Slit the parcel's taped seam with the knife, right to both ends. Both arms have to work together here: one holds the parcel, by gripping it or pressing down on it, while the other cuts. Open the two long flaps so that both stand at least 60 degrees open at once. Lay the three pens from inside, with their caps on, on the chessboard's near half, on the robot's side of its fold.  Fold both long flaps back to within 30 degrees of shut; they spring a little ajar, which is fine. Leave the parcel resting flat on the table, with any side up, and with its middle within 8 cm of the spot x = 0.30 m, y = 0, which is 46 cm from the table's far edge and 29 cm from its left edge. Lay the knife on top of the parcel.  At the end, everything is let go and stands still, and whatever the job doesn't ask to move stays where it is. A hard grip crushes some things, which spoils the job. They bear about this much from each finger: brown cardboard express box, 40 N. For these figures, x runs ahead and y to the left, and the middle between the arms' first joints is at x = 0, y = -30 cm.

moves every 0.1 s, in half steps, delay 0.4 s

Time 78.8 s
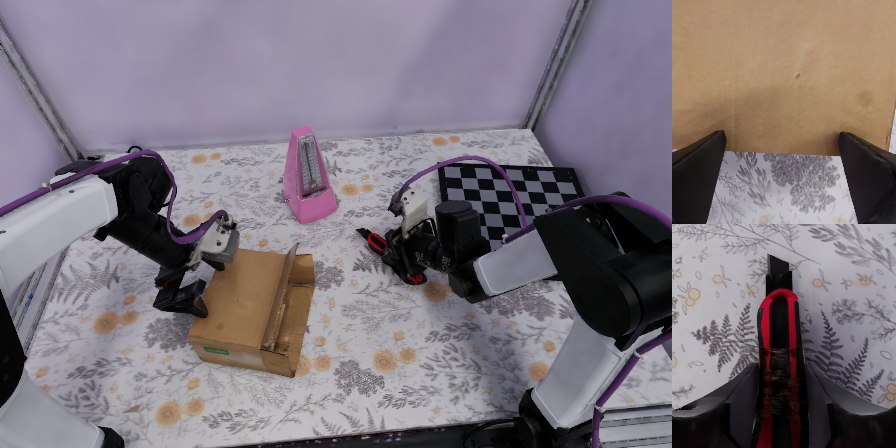C550 R524669381440547565572497569035 L450648345563577491488498401083

R492512497 L481522508503506514500
R494504499 L481522508501506514500
R496502502 L481522508501506514500
L481522508501506514500
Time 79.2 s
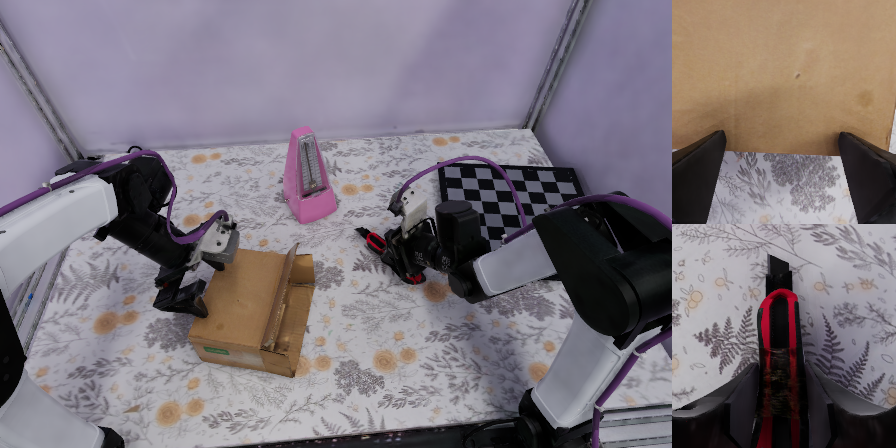C550 R523670381439548564572498570035 L450648345563577491488498401083

L483522508503506512500
R498502500498500498523 L481522508503506514500
R500502500498502498523 L481522508503506514500
R500502500498502498522 L481522508501506514500
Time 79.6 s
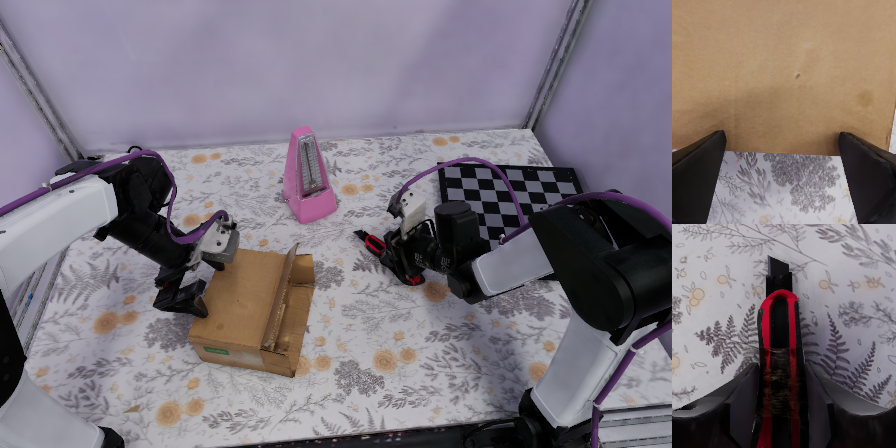C550 R523670381438547563571498570035 L450648345563577491488498401083

L481522506501506514500
R502504496 L481522508501506514500
R502504496 L481522508503506514500
R504502498 L481522508503506514500
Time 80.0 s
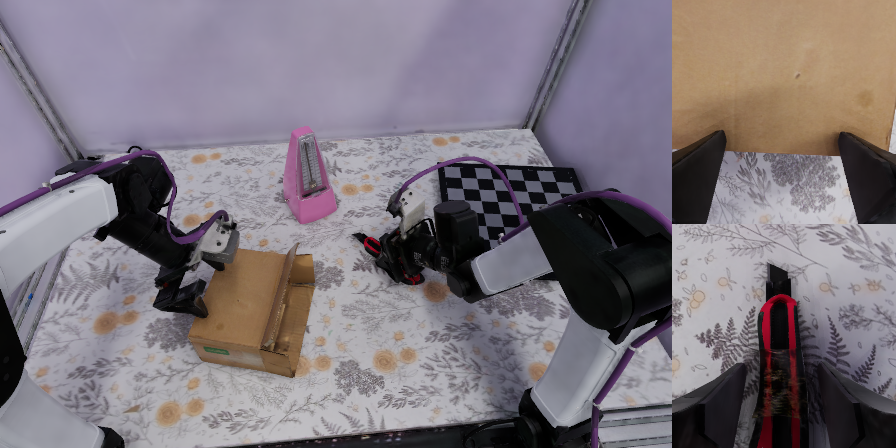C550 R522670382438547563571498571057 L450648345563577491488498401083

R511478491496502496500 L483522508503506512500
R517454486491500491500 L483522508501506512500
R501434470493486491500 L481522508501506514500
R484420460498474496500 L481522506501506514500
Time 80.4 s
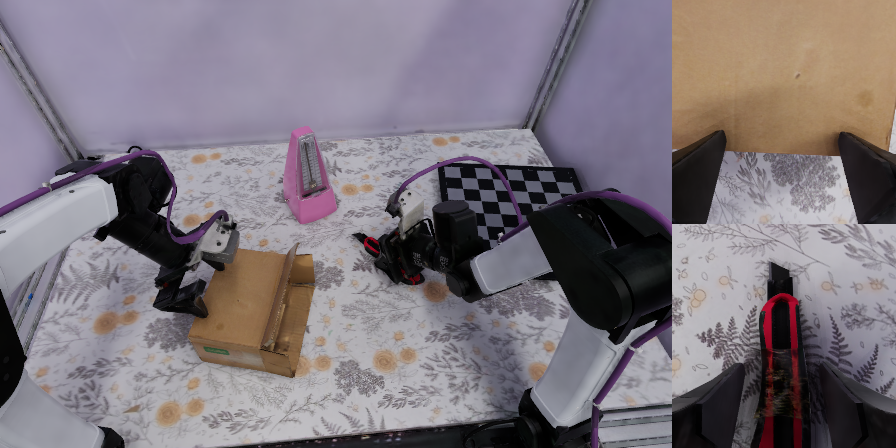C550 R522671381439548563571499571057 L450648345563577491488498401083

R463454446500460502500 L481522508503506514500
R444494431497450506500 L481522508503506514500
R432512429499444510500 L481522508503506514500
R428510433505444514500 L481522508501506514500
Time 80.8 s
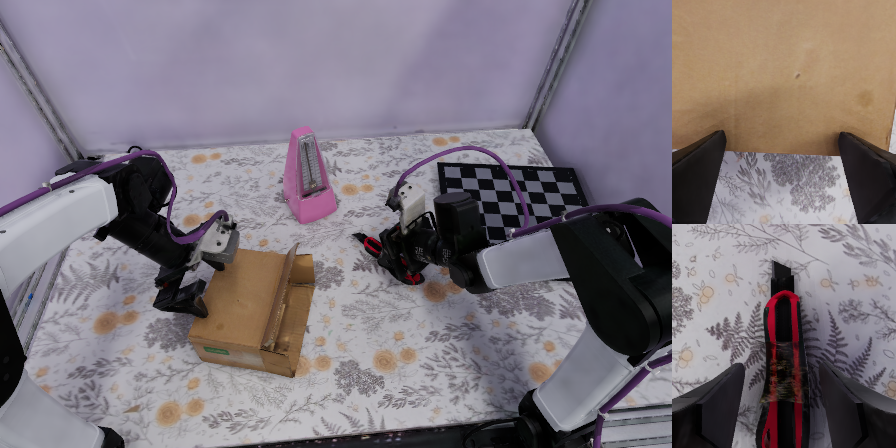C550 R523662380439550561569497572057 L450648345563577491488498401083

R422514436506442517500 L481522508501506514500
R417512442510442519500 L481522508503506514500
R408516451510446519500 L481522508503506514500
R401514463510450519500 L481522508501506512500
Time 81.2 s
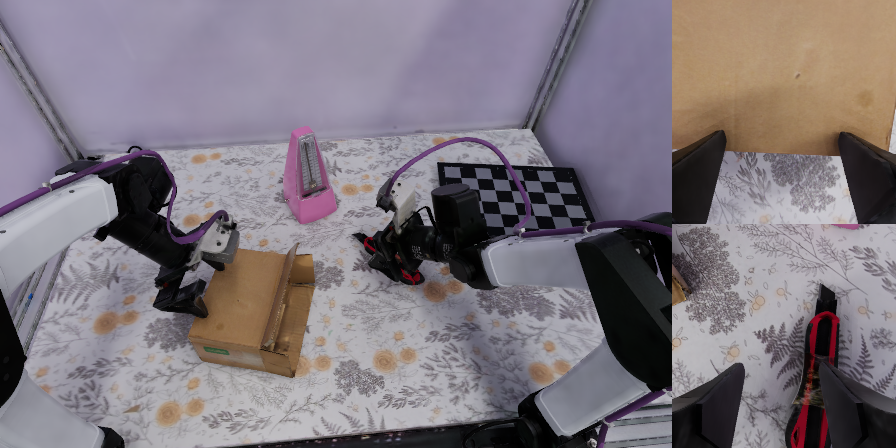C550 R514660372426549546552499585057 L450648345563577491488498401083

R411504480510462517500 L483522508501506512500
R424492497512470517500 L483522508503506512500
R453480504513482515500 L481522508503506514500
R474480504511488513500 L481522508503506514500
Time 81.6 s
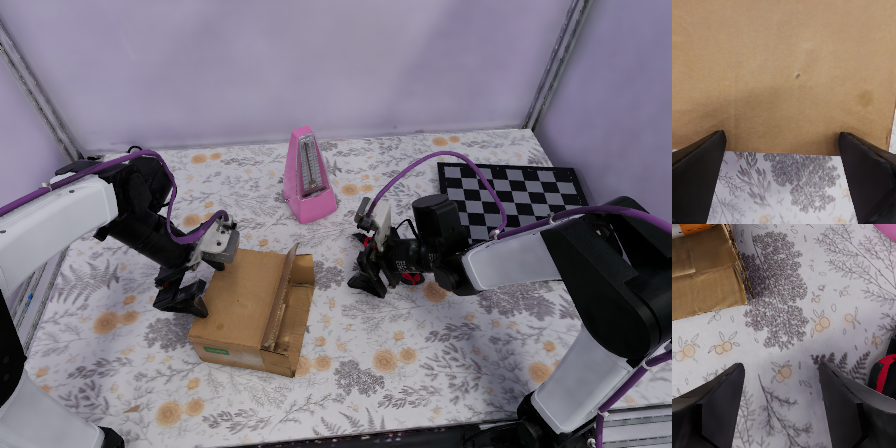C550 R502666363415545526530502595057 L450648345563577491488498401083

R488484499509492511500 L481522508501506514500
R490486497507492509500 L481522506501506514500
R492490495505492507500 L481522508501506514500
R495494493503492506500 L481522508503506514500
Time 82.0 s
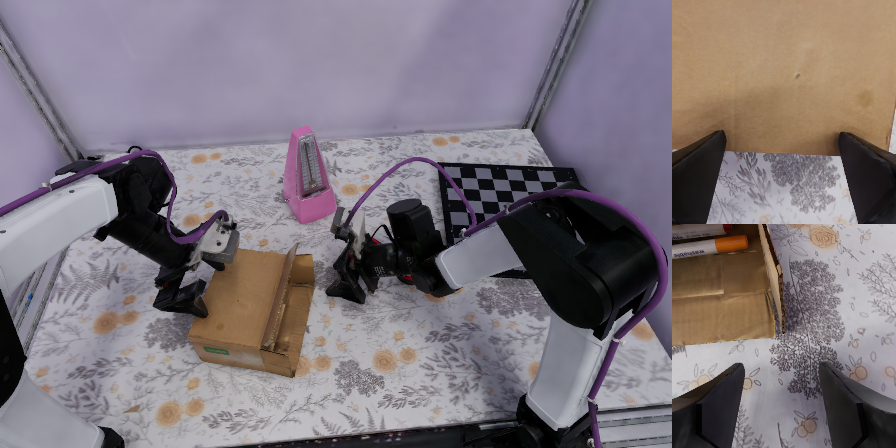C550 R494667363411541519521501598057 L450648345563577491488498401083

R496496496502494504500 L481522508503506514500
R498498496 L481522508503506514500
L481522508501506514500
L481522508501506512500
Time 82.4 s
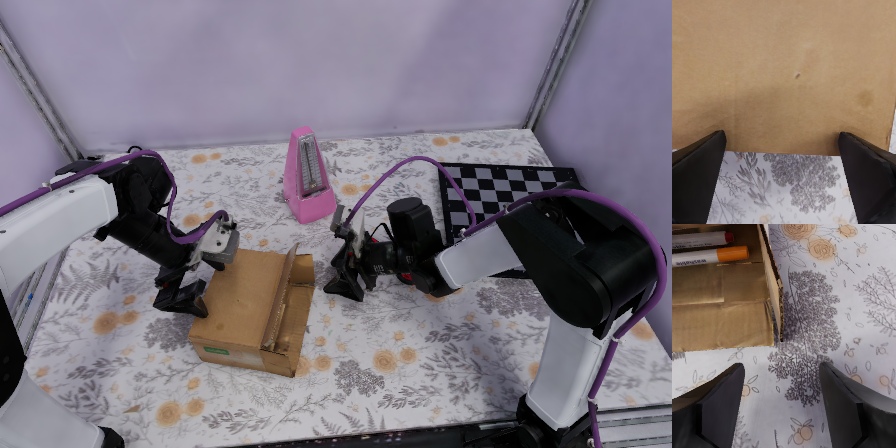C550 R493665363409538518520499598057 L450648345563577491488498401083

L483522508503506512500
R504504500 L481522508501506514500
R504504500 L481522508503506514500
R504504500 L481522508501506514500
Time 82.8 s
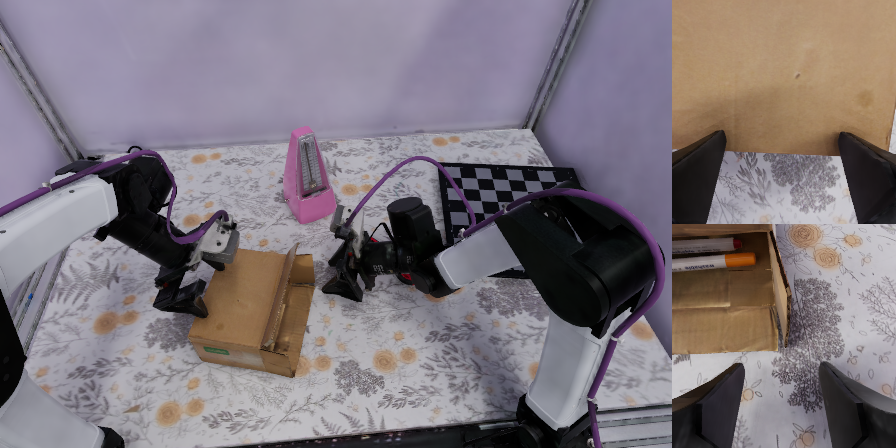C550 R492664363408536517517499598057 L450648345563577491488498401083

R502504500 L481522508503506514500
R502504500 L481522508503506514500
L481522508503506514500
L481522508501506514500
L481522508501506512500
L483522508501506512500
L481522508503506514500
R486504501498500496500 L481522508503506514500
R470504503 L481522508503506514500
R445504509499500492500 L481522508501506514500
R422498515499502490500 L481522508501506514500
R420492519499504492485 L481522508503506514500
R428494517499506494485 L481522508503506514500
R440500517494508495478 L481518508501504514500
R442502515494508495488 L481514508501502512500
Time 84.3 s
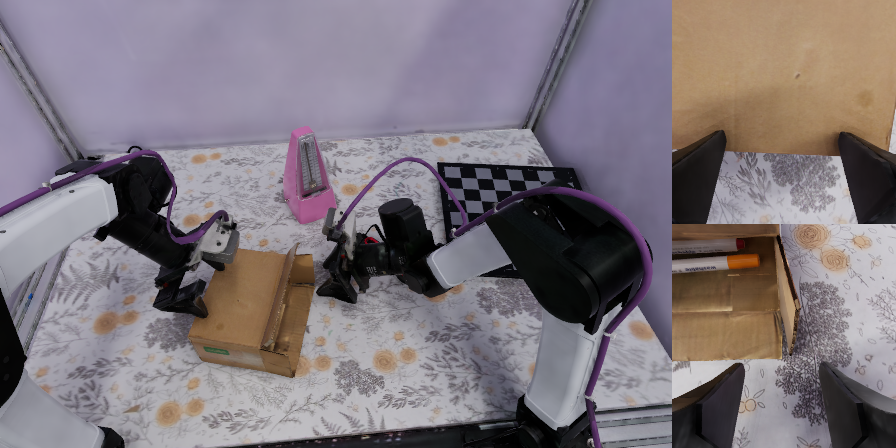C550 R486666363409539514515498599057 L450648345563577491488498401083

R455498512494508497490 L479474512501486512500
R469492509496508500500 L477432514501470512500
R485492507496508500469 L470394517501454512500
R491492509496506500470 L472360516501444508500
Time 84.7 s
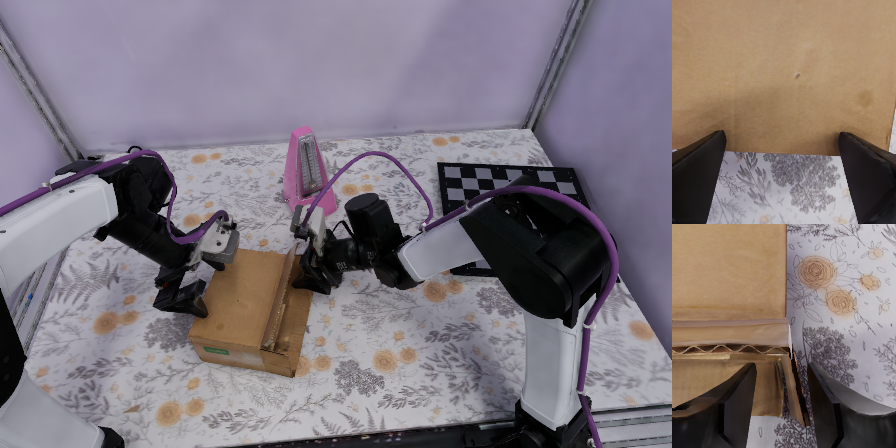C550 R475666364410541514514497599032 L450648345563577491488498401083

R491490507496506500481 L431374510501444506500
R491492505 L389406502496446504500
R493488505499504506500 L342454497492452503500
R493484505503502512500 L326480496490460503500
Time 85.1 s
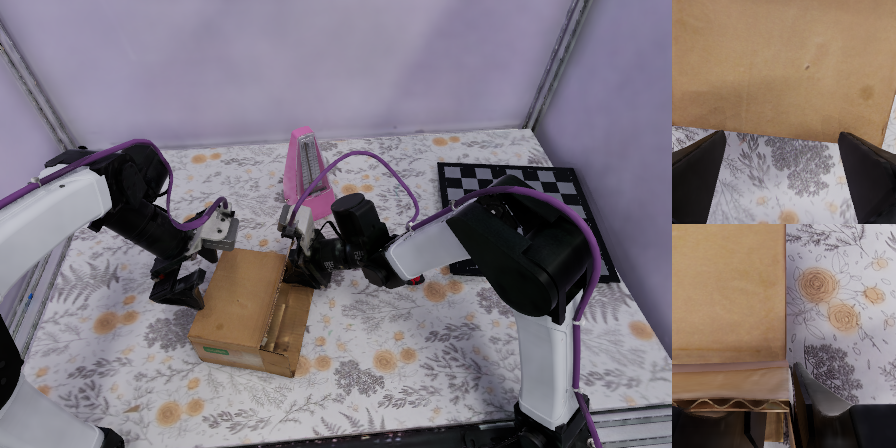C550 R473666365410541515516497599002 L449638348560580500501500400083

R498478504504502524498 L348488496494476503500
R500470504507502535498 L374494498498488504500
R504466500506500541498 L428494497
R504460498508496545498 L464490495
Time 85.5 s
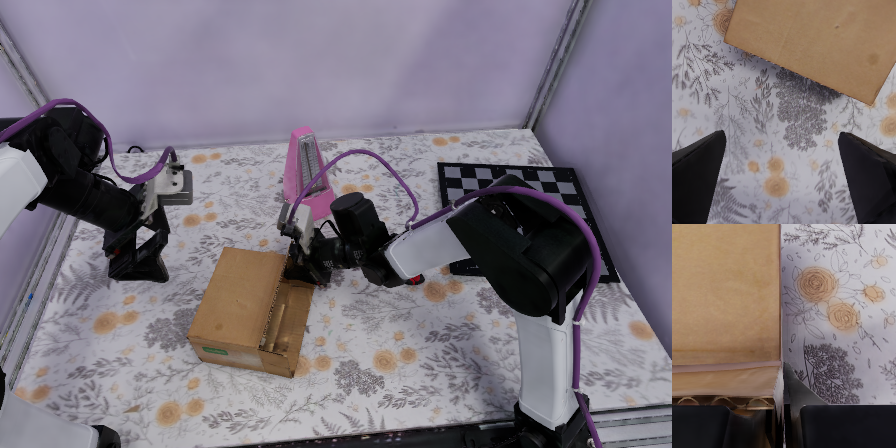C550 R473666365410542515516499599002 L432627349558580515526500404083

R504462498508496541498 L488488495
R504462496509496537498 L494488499
R504464496507496531498 L494488501
R504464496505496529498 L494488501
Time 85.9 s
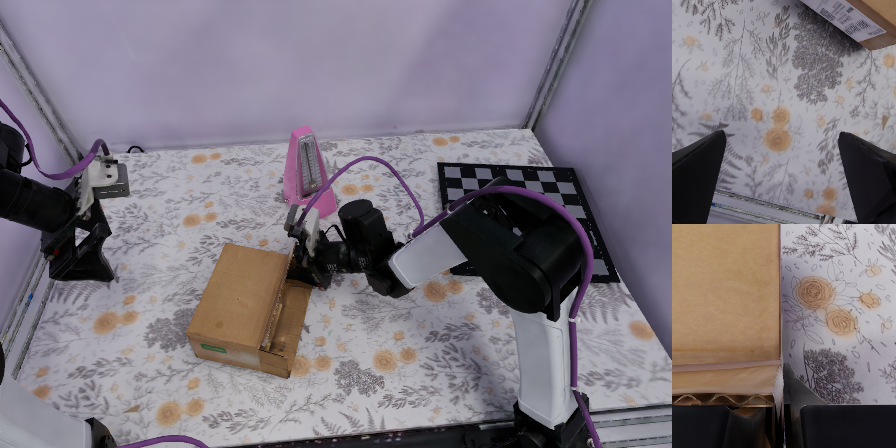C550 R473665365406530518518499598002 L413628349556581520537497407083

R506466497505496529498 L494490501
R508466497505496529498 L496498500
R511464495507496529498
R513464495508498527498 L496504500
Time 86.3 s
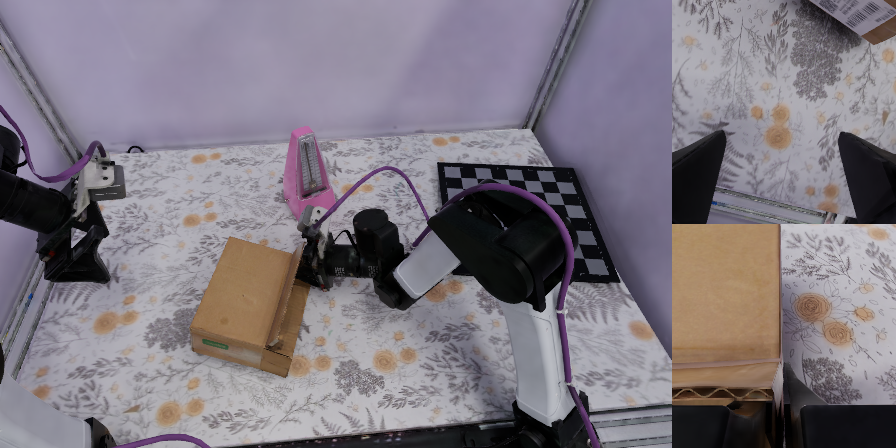C550 R473663365403518518518499598002 L413627349556581519535499406083

R504466496506496523498
R496466498506496521498
R488468501506496517498
R480468504505496513498
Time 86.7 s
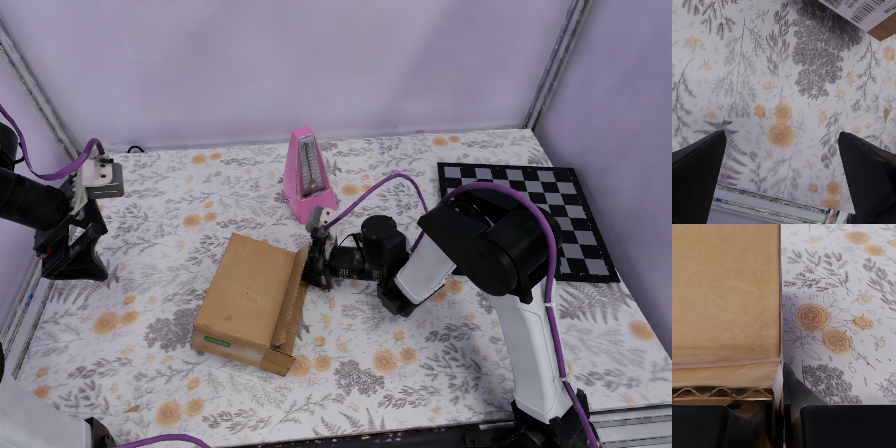C550 R473662365402508517517500599002 L413626349555581519534498406083

R471468507505494511498
R467470509505494511498
R463478505503494508498
R464486499500494504498
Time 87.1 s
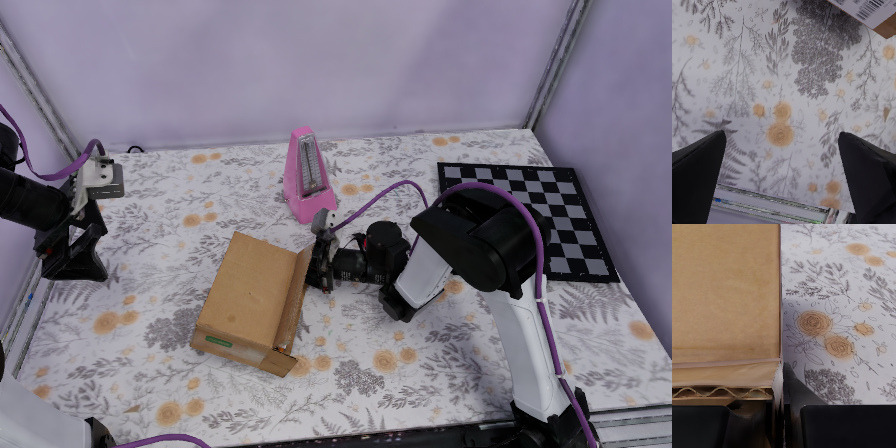C550 R473661365401504517517500599002 L413626349555581519534498406083

R462488500498494502498
R459488504498494502498
R443492509498492496498
R431500510497492490498
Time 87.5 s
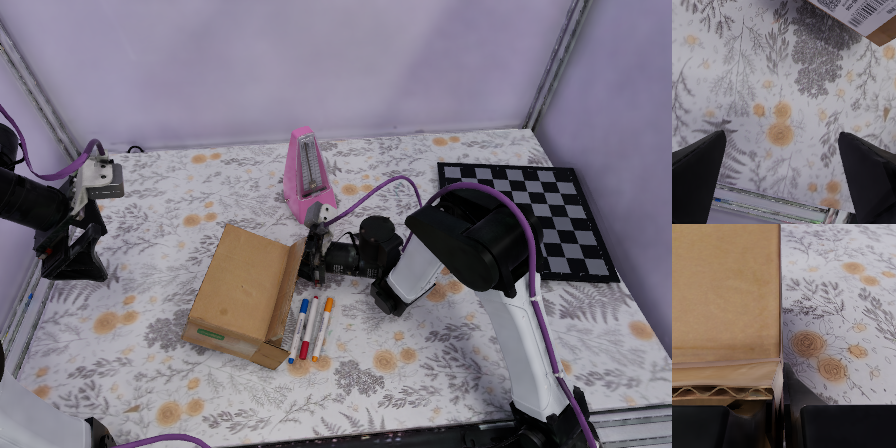C550 R468659367401500515515498599002 L413626349555581519534498406083

R419504509496492484498
R415508508496492480498
R419516511496492476498
R420524515496494474498
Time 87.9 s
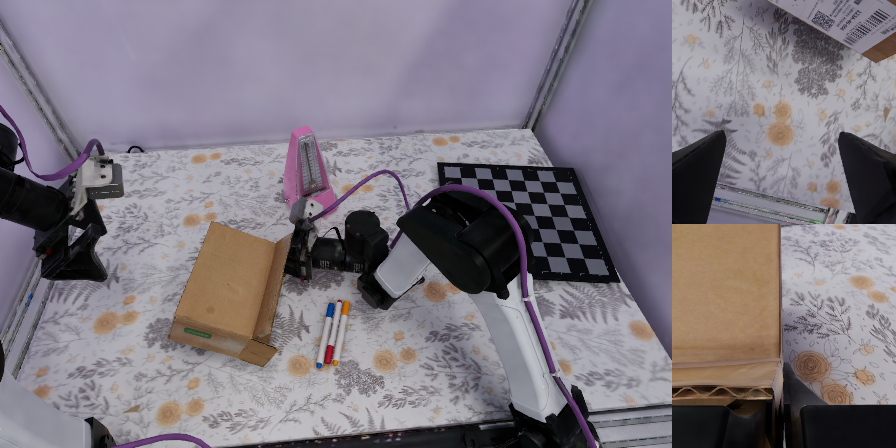C550 R460657368401501511511498599002 L413626349555581519534498406083

R428530513497494470498
R435532512497496466498
R443536507498496462498
R447536505498496460498
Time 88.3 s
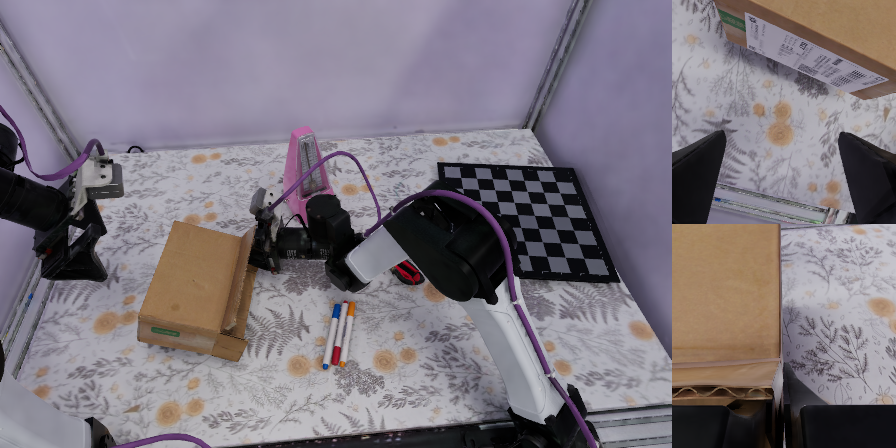C550 R446656369400508504504498600002 L413626349555581519534498406083

R466542503498498462498 L506532501500506500487
R482548500497500464498 L510566501500514500487
R498548498497500468498 L514592499498520500480
R504538498498500474498 L518602496498524500489
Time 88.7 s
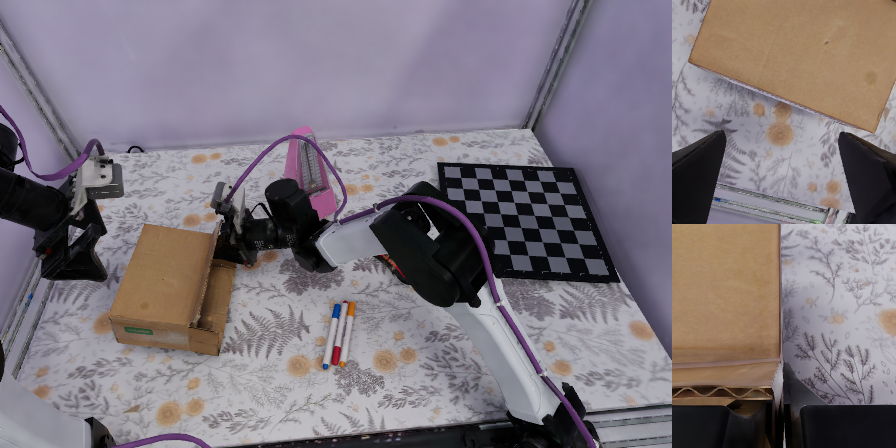C550 R436658371402520502502498600002 L413626349555581519534498406083

R502520500501500484498 L512572503502520500492
R502504498503500492498 L512546503502516500500
R498496500 L510524503502510500500
R498494500 L512518497500508500500
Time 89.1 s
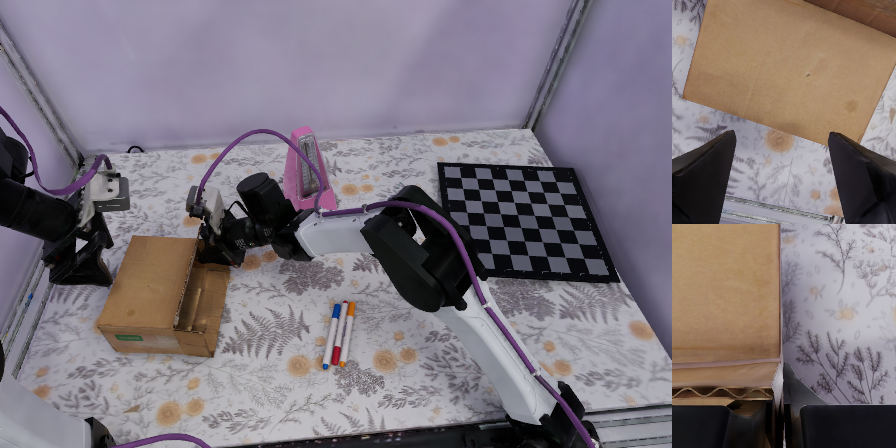C550 R432665371407537501501500600002 L413636348556581515530497405060

R498494500 L513516491496506500500
R498494500 L515516489496506498500
R498494500 L513514489496506498500
R498494500 L507510493
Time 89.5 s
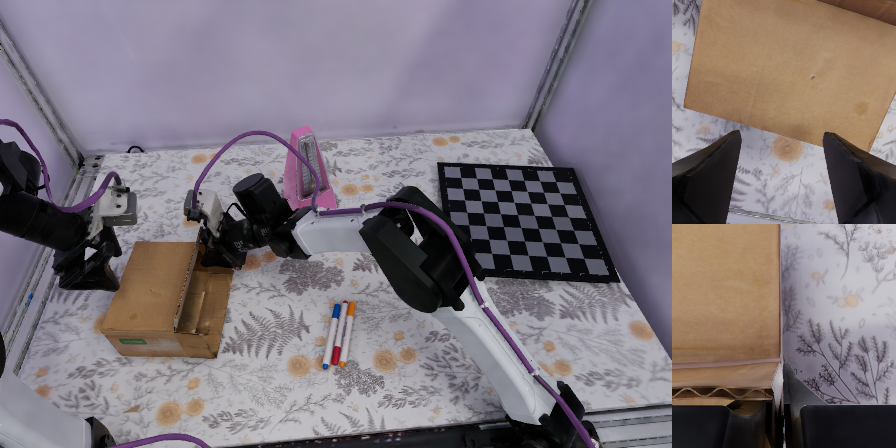C550 R432666371408540501501500600002 L413639350556581516526500404060

R498496500 L502504496
R498496500
R498496500
R500496500
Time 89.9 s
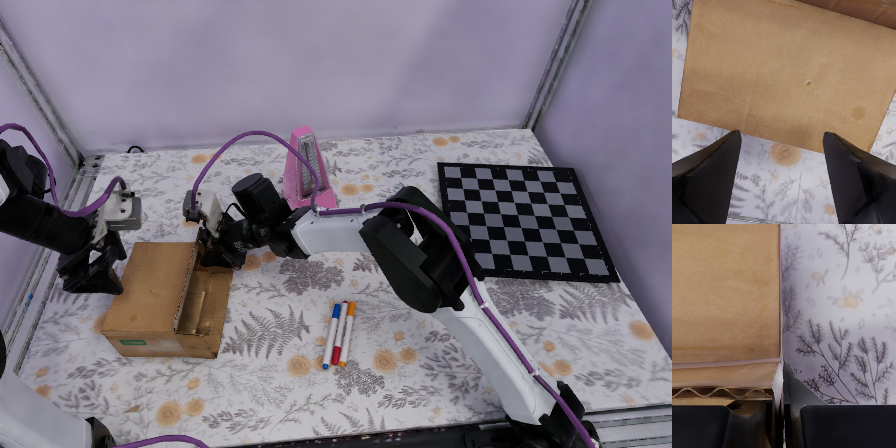C550 R432666371408540501500499600002 L414641349557581513524499403060

R500496500
R500496500
hold
R500496500
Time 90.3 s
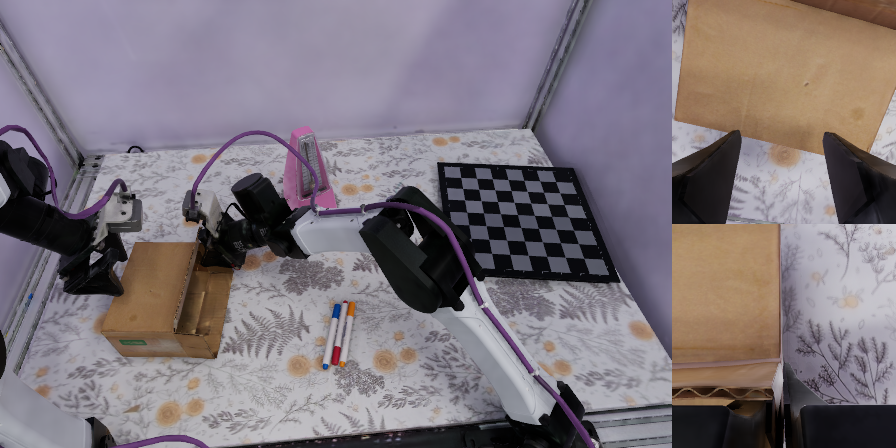C550 R432666371409540501501499600002 L414641349557581513523499403060

R500496500
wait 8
L496522504
L491546507498502500500
R500498500500500500514 L489554509
R500496500500500500510 L487550513
R500498500500500500532 L483532514506502503500
R500496500500500500522 L479524512508502503500
R500498500500500500540 L481522510506500505500
R500498500500500500525 L481522510503500506500
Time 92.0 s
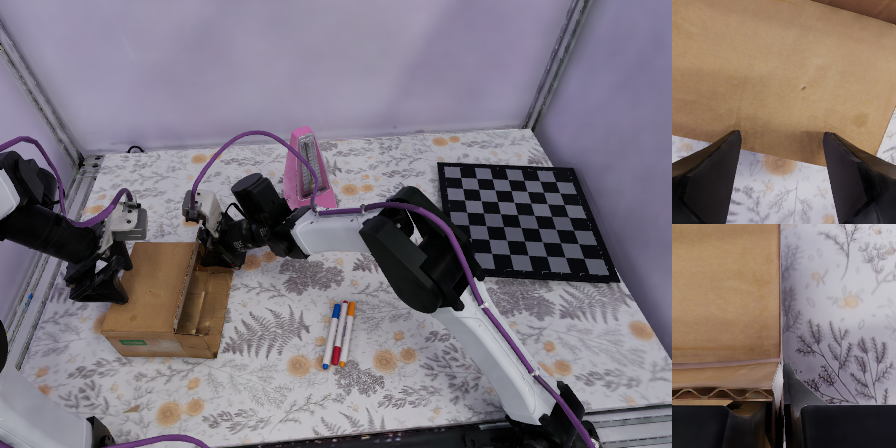C550 R432666371409540501501499600008 L415647348559581509522495403060

R500498500500500500518 L481522510503500508500
L481522510503500508500
L481522510503500508500
L481522510503500508500
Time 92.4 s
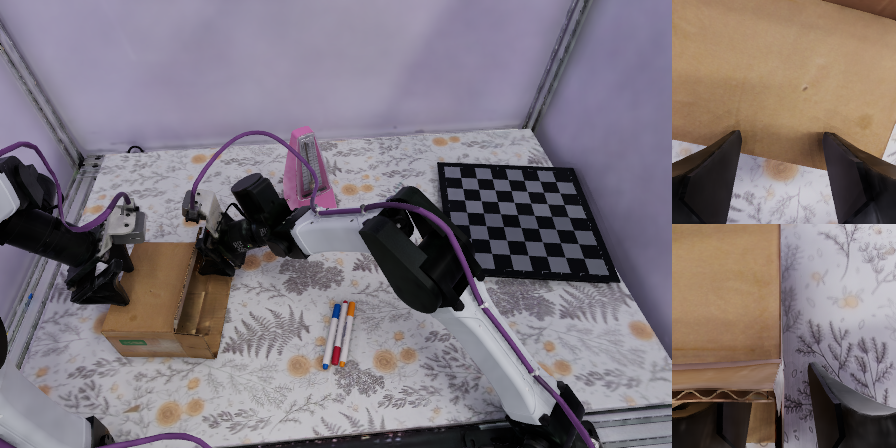C550 R432666371409540501501499600049 L414648348560579510521496402059

L481522510503500508500
R514496497500502504511 L481522510503500508500
R528494497501504508511 L481522510503500508500
R553490493501506516508 L481522510501500508500
R566476498504510524500 L481522510501500508500
R548464482504508526500 L481522510503500508500
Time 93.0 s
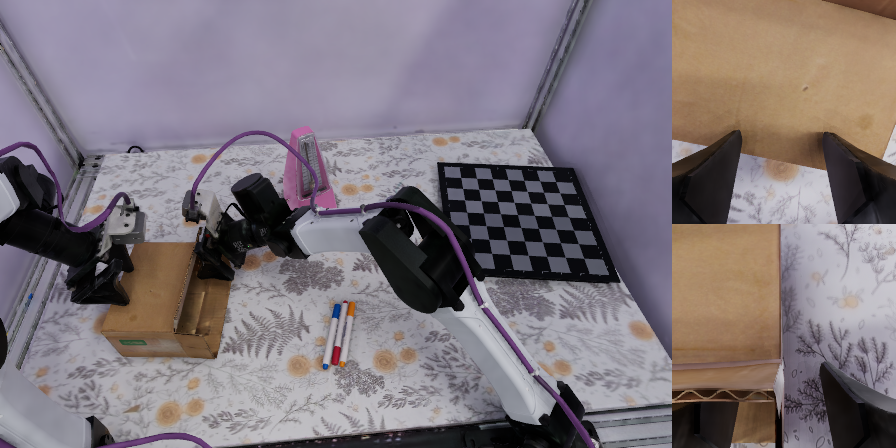C550 R432666371409540501501499600060 L414648348560579510521496402059

R527456472506508527500 L481522510501500508500
R496454459506504523500 L481522510501500508500
R485462450504504516500 L481522510501500508500
R467470449503502512500 L481522510503500508500
